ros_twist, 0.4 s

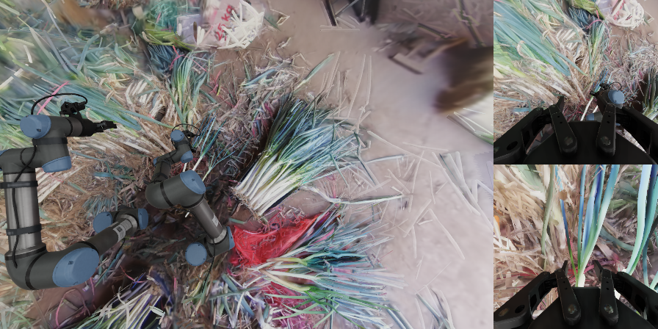R 570 75 98, -2 3 -100, 7 -100 -3, 55. L 464 287 624, 38 4 -93, 49 -86 16, 67. Camera 309 -455 1489, 20 7 -98, 29 -96 -1

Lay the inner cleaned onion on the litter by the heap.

right_twist: {linear: {x: -0.007, y: -0.017, z: 0.178}, angular: {x: 0.00, y: 0.00, z: 0.00}}
right_gripper: {position: 0.054}
left_twist: {linear: {x: 0.000, y: 0.000, z: 0.000}, angular: {x: 0.00, y: 0.00, z: 0.00}}
left_gripper: {position: 0.068}
